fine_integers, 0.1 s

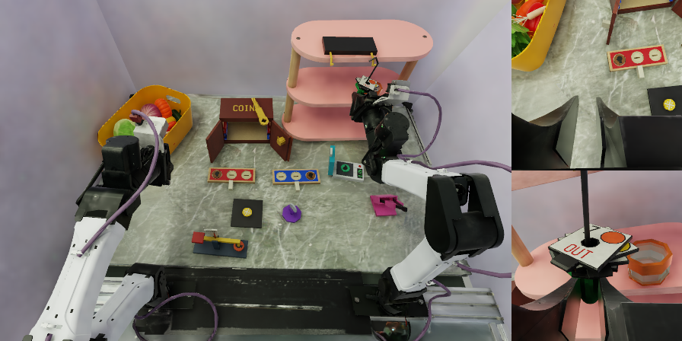R 505 -242 269, 98 8 20, 12 -97 -19, 18. L 270 278 232, 85 -13 -51, -15 -99 0, 18. Camera -144 44 846, 55 1 -83, 2 -100 1
50546,-24249,26857,-18569,1020,-22547,1754,27030,27820,23233,26561,-1971,15189,1830

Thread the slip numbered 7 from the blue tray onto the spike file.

51261,-24373,27808,-18351,690,-22787,0,27101,27664,23345,26473,-1875,15245,1804
